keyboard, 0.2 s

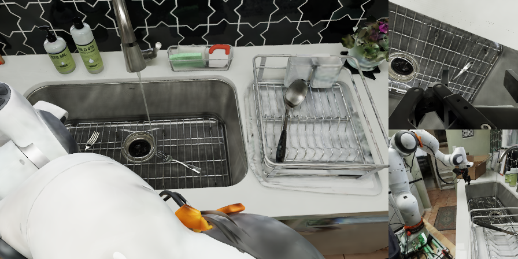R -346 675 312, -11 99 12, -92 -5 -40, 71. Camera 764, -1 84 54, 100 1 0

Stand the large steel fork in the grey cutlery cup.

> a10 f8 w26 e4 x7
